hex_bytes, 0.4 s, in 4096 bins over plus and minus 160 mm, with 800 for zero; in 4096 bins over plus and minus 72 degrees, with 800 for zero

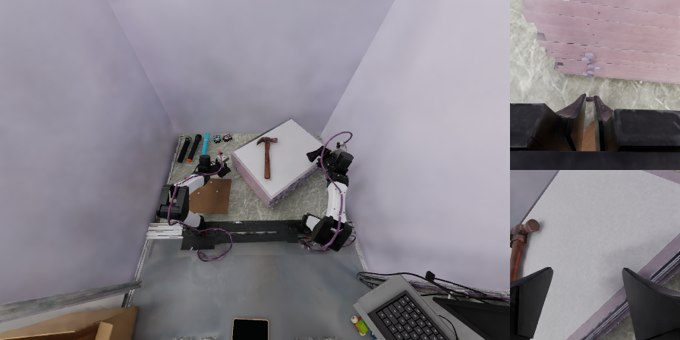R 357 725 520, -18 33 93, 85 52 -2, 87. L -147 884 521, 71 44 55, 64 -8 -76, 10. Camera 977, 2 86 51, 100 -3 0

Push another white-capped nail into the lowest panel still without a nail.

8008008008008008000008227F885C8097F9806F77
